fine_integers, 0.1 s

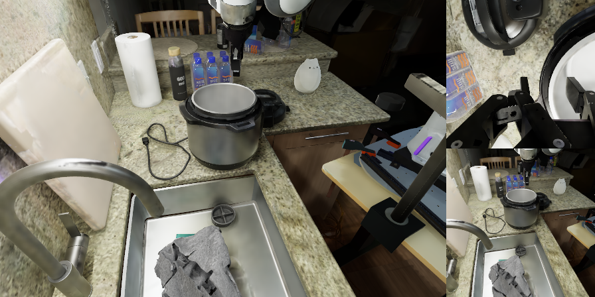R 492 -406 267, -21 -31 -93, 51 77 -38, 42. Camera 852 241 555, -33 -69 -64, -90 43 -1
49192,-40579,26727,-8547,-28462,5559,4210

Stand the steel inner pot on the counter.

51862,-40034,26449,-8843,-28104,5972,4211
